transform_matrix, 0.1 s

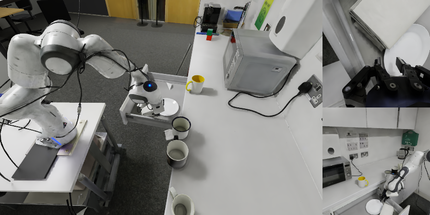R 588 204 -142, 14 30 -94, 44 83 33, 43. Camera 601 -458 629, -1 68 -74, 100 1 0
matrix: -0.887 0.439 0.144 0.588 0.462 0.834 0.302 0.204 0.013 0.334 -0.942 -0.142; gripper: 0.043

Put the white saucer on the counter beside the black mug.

matrix: -0.887 0.435 0.154 0.597 0.462 0.834 0.301 0.213 0.003 0.338 -0.941 -0.166
